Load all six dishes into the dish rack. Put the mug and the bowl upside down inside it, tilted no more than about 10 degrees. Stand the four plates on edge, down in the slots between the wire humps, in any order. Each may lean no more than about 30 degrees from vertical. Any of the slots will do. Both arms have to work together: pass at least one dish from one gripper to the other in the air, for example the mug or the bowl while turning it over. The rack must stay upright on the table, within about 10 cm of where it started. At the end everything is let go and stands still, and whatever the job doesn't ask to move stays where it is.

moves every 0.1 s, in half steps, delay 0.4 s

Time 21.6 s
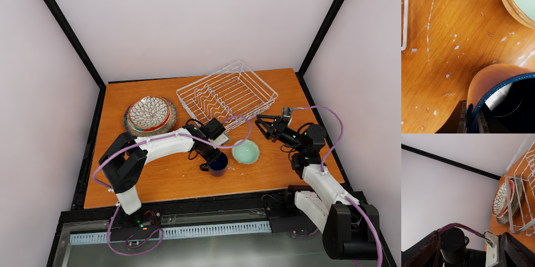C559 R547657362419495558512596526054 L508704347527595517561497421007

R494496500 L513380535476486452494
R494498500 L510394523470488449494
R494498500 L513398515468488447494
R494498498 L519402508468490443494
R496498500 L524400506471490440494
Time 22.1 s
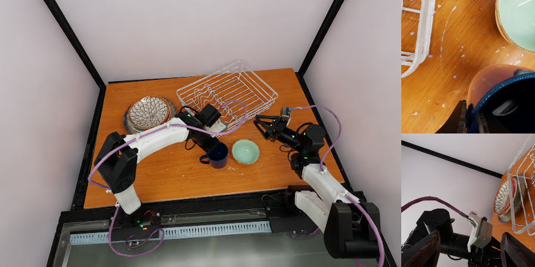C559 R546657361418494556511596527054 L508691352535593514566486426007

L528402504473488438494
L530404504475488436494
L531412508477486434494
L533424511477486434494
L533430519477486434494
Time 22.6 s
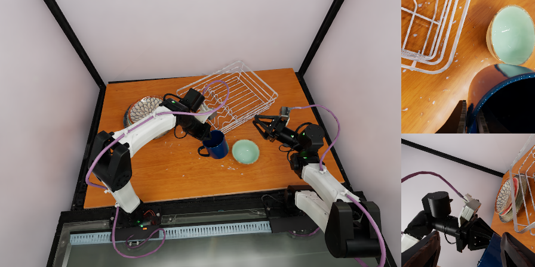C559 R545657361417494556511596527054 L505682356553585503569459441007

L534428527479486434494
L537422539481486432494
L537414545483486430494
L540408557486488429494
L541408565485488431494
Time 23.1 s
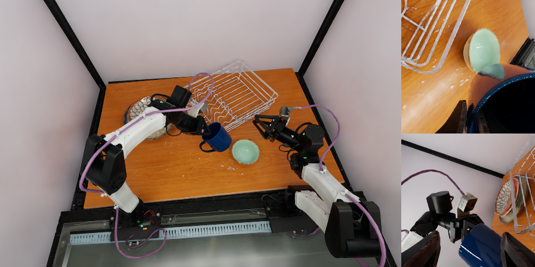C559 R545657361417493556511596527054 L505677358573569501563433461007

L548412578487488431494
L553426586485488435494
L563446587485488439494
L569454586485488441494
L557450563496494452494
